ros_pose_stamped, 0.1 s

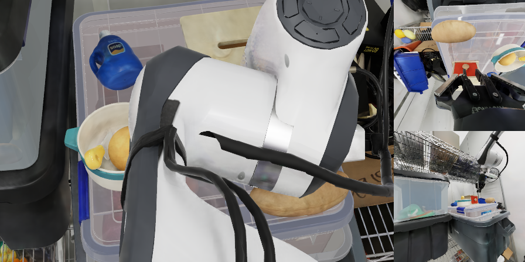R 659 -123 390, 47 2 -88, -6 100 -1, 33. Camera 151 -11 1006, 61 -4 -79, -7 -100 0
pose: {position: {x: 0.6595, y: -0.1230, z: 0.3903}, orientation: {x: -0.032, y: 0.969, z: 0.001, w: 0.244}}
gripper: {position: 0.0330}

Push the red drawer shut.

pose: {position: {x: 0.5939, y: -0.1010, z: 0.4120}, orientation: {x: -0.004, y: 0.967, z: -0.002, w: 0.256}}
gripper: {position: 0.0741}
